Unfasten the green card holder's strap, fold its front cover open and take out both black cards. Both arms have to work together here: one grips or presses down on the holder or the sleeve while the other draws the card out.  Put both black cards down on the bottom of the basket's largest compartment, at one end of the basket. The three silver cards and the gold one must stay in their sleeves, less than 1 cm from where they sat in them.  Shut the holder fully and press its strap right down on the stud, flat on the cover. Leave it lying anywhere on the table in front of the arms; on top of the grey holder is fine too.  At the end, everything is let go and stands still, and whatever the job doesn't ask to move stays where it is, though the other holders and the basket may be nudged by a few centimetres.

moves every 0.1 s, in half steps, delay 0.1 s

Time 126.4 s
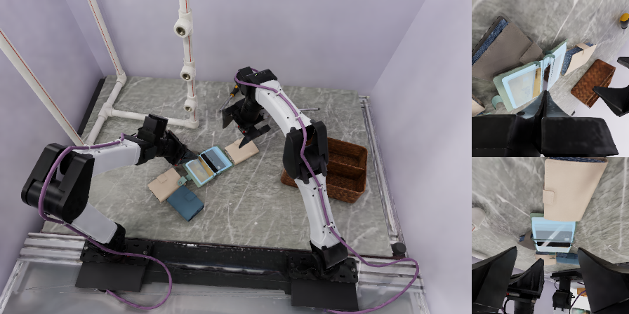C558 R503704395481598504561515423088 L471711377549574547554432549000

R500504498 L471514463494510501500
R500506498 L474514461494508501500
R500504498 L479512464494506499500
R502504498 L485510466494506499500
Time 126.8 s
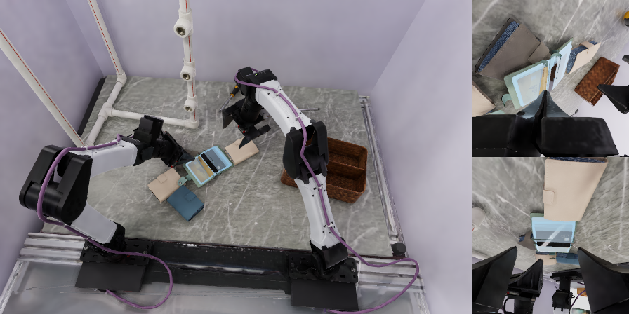C558 R503704395481598504561515423088 L468711376549574546556433548000

R502504498 L489508471494506499500
R500504498 L489508473494504499500
R500504498 L489508473494504499500
R500504498 L488508475494502499500
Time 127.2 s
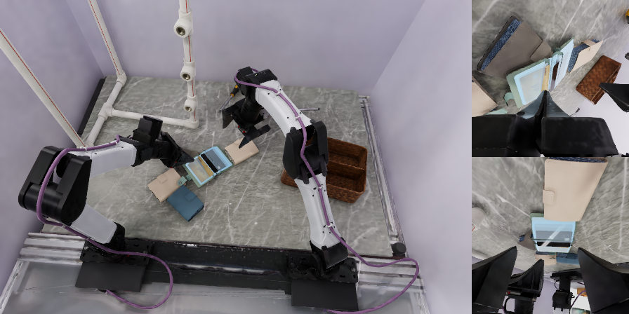C558 R503704395481598504561515423088 L468712375550574545557433548000

R502504498 L490508477494502499500
R502504498 L494506483
R502504498 L497504492
R500504498 L498502496
